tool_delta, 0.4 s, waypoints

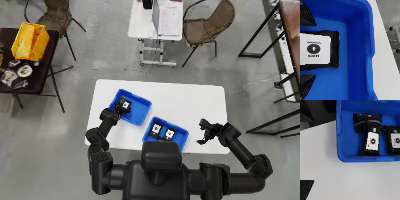R 375 1373 261, -41 91 1, 41 18 89, 104. L -206 1480 542, 17 82 55, 90 9 -42, 91. Camera 1507, 1 93 37, 100 -1 0

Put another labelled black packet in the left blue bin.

R499500499500500500499 L511497472500500500499
